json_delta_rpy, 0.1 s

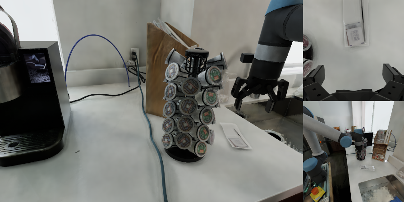R 483 -68 170, 2 -1 -100, -63 -77 0, 85. Camera 260 474 411, 75 -52 -42, -56 -83 3

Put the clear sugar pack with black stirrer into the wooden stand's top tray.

{"arm": {"position": {"x": 5.7, "y": -3.4, "z": -23.8}, "rotation": {"roll": 0.3, "pitch": 0.1, "yaw": 0.0}}}
